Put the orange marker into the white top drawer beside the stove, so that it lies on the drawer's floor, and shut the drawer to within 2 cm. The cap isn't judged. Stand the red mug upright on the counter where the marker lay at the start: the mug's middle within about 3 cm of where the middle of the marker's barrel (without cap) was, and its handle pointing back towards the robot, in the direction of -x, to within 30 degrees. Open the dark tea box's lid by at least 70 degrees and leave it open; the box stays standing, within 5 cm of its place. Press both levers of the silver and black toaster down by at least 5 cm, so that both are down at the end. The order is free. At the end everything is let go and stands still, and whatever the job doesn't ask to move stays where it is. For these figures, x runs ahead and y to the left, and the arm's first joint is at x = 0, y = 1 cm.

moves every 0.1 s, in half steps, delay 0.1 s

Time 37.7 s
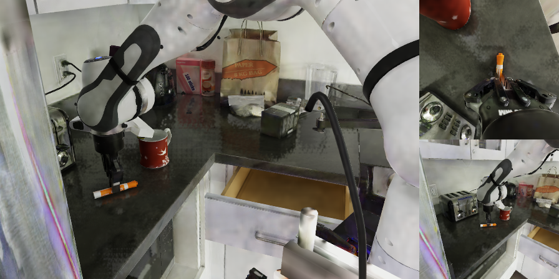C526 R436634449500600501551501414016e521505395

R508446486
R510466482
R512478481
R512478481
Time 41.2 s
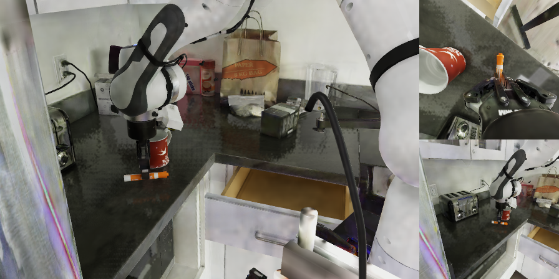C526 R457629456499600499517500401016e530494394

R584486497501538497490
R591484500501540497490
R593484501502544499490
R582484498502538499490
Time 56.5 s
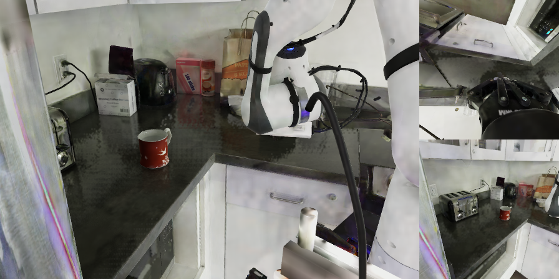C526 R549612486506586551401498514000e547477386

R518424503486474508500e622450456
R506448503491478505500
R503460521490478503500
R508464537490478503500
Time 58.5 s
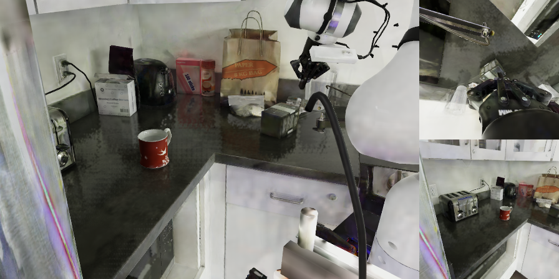C526 R574587525485594531402490481000e580479398

R504550574491474512500
R504572562491474512500
R500586551491476512500
R486572539493480511500
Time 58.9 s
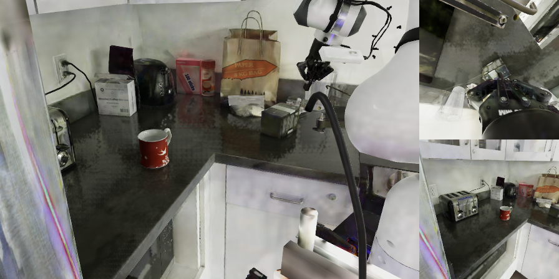C526 R581592534480595524405487473000e584489407

R478562529495482512500
R472552523497484511500
R471544517497486511500
R470540513497486511500
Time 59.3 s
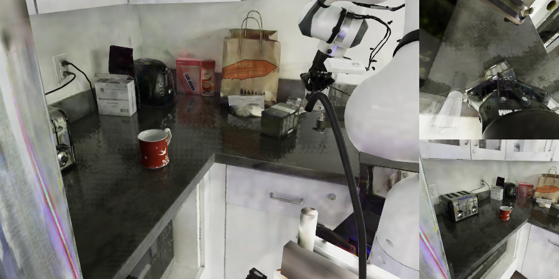C526 R584601537478595520406484469000e587497413

R470534508496488509500
R469528507498488508500
R467524508498488508500
R466524506498488508500
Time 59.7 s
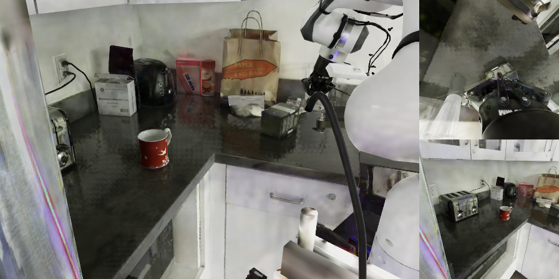C526 R586606539476595517407483466000e589502416

R468524505498490508500
R469524502500490507500
R468520500500490507500
R465514500500492507500
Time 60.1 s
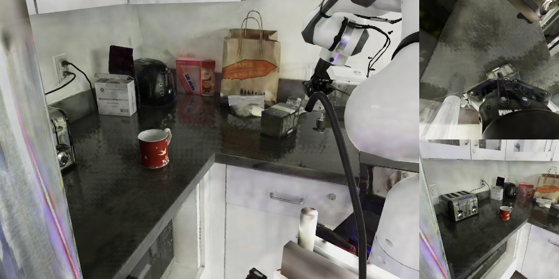C526 R587609540475595516408482465000e589505418

R462508499500492507500
R462506499500492507500
R461506497500492507500
R461506497500492507500
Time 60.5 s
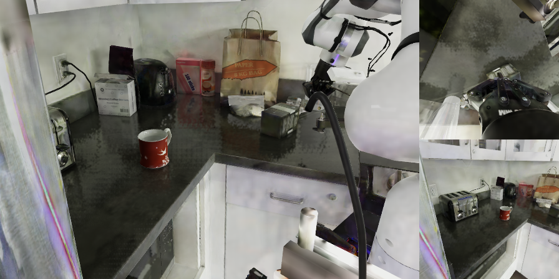C526 R587610540475595516408482464000e589506418

R467506499500494507500
R478504499500496504500
R488500500
hold
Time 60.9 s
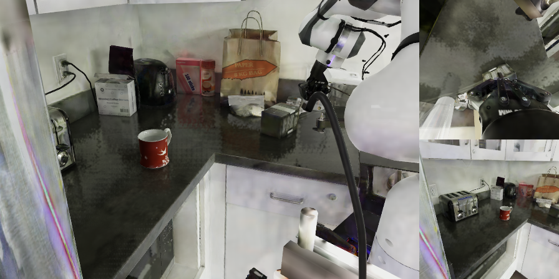C526 R583610540472595515410480462000e589506418

hold
hold
hold
hold
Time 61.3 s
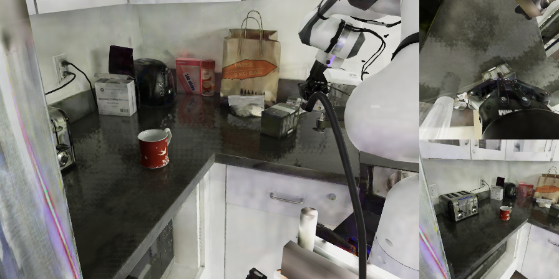C526 R582610540471595515410479461000e589507418

R496528505500498500500
R491556512500494500500
R487572517500494500500
R478582529500492500500
R472584540502492499500
R468554544503494498500
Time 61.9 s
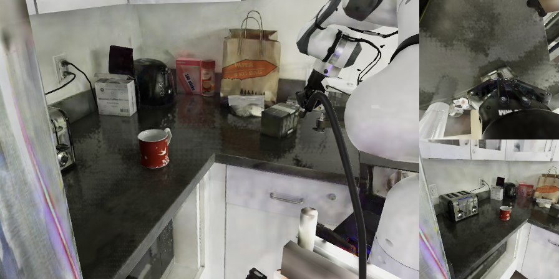C526 R580619541470594513412478459000e589513421

R468526544
R476496538
R483476531
R490468522
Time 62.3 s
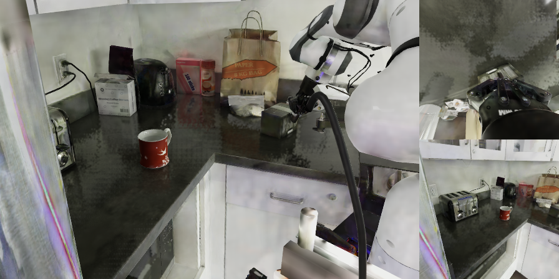C526 R575624546469594514413477456000e587521424

R494468517
R494470513497504495500
R494470510497506495500
R491468512499506498500
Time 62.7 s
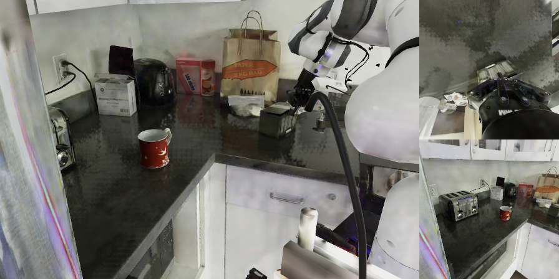C526 R573618548468594514414477455000e586521425

R486466515500504500500
R476460519502504508500
R468454524506504515500
R457448533510506524500
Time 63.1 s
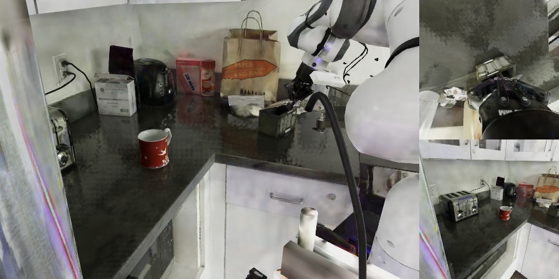C526 R571614550466593515414477454000e586521425

R454444536512504532500
R449452544515502537500
R445464549518502538500
R444484551515502533500
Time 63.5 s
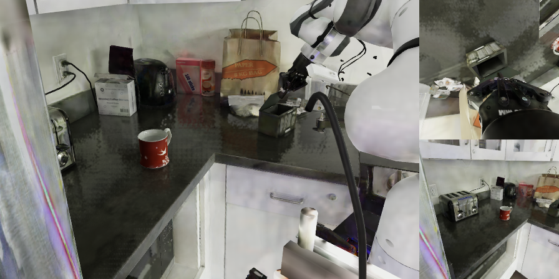C526 R564605555453586521418467454000e587521424

R444498554513502525500
R460506542508502514500
R476508530505502509500
R511480503499502494500
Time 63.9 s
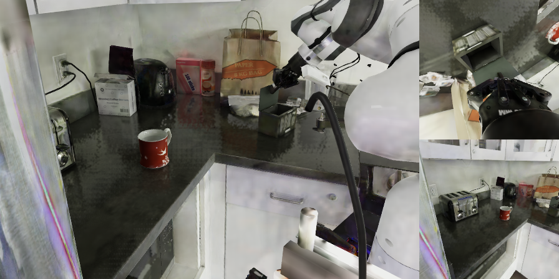C526 R555602562441576527423458452000e587529426

R539448479492502482500
R559420458487500470500
R574406440482502462500
R558432445483504468500
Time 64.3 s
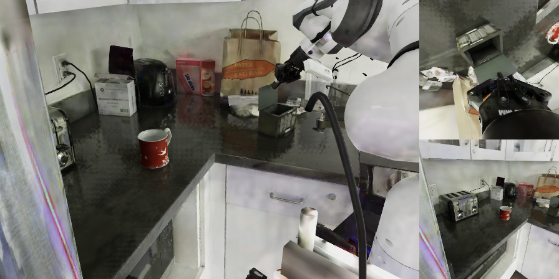C526 R559595562444579526422461451000e587527426

R539466452484504477500
R522498462488504484500
R515520470490506487500
R514522476491506489500
